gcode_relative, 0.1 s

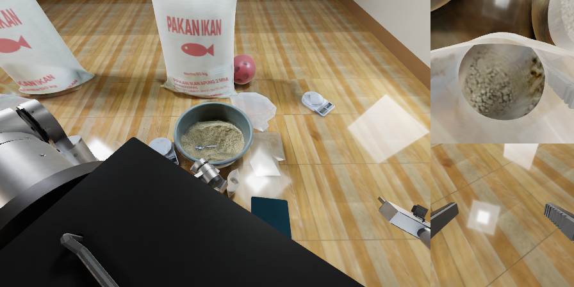R 655 -390 267, 73 2 -68, -1 -100 -4, 92. L 425 249 78, 21 -1 -98, -1 -100 1, 84. Base. Head 34 54. Camera 133 33 954, 47 33 -82, 56 -83 -1

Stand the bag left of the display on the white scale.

T2 G91 G1 X0.8 Y-0.2 Z22.3 A0.0 B0.0 C0.0 S84.3
